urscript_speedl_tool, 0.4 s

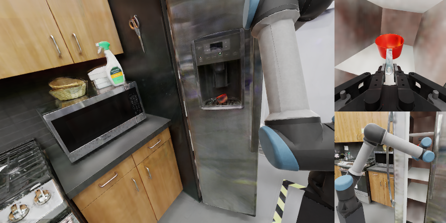R 214 83 1066, -82 23 52, 49 -15 86, 14. Camera 483, -8 40 91, 98 20 0

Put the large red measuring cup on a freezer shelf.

speedl(in_tool([-0.088, -0.009, 0.107, 0.06, -0.31, 0.21]), a=5)
rq_move(254)
